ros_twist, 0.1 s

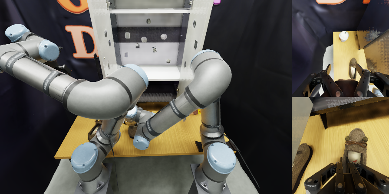R 347 143 61, 49 9 -87, -7 -99 -13, 17. L 377 527 431, 48 -3 -88, -2 -100 2, 88. Camera -342 28 791, 82 1 -57, 0 -100 0

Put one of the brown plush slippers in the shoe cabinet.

right_twist: {linear: {x: 0.009, y: -0.027, z: 0.133}, angular: {x: 0.00, y: 0.00, z: 0.00}}
right_gripper: {position: 0.000}
left_twist: {linear: {x: 0.000, y: 0.000, z: 0.000}, angular: {x: 0.00, y: 0.00, z: 0.00}}
left_gripper: {position: 0.088}
